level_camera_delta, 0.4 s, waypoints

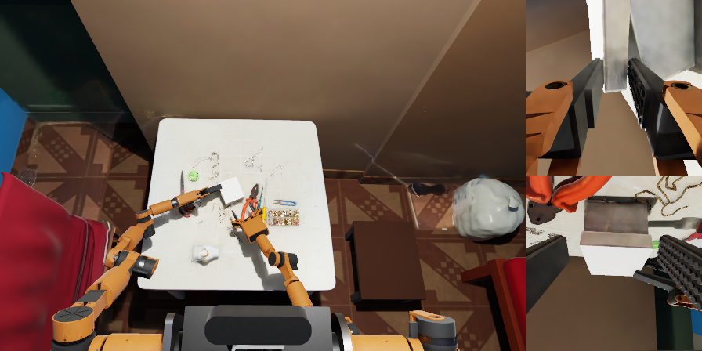R -63 1414 505, -39 51 76, -89 0 -46, 70. L -169 1409 593, 83 30 47, -41 90 15, 20. Camera 1496, 2 91 42, 100 -2 0

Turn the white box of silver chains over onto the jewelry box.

R499506502500500500478 L499498500500500500510
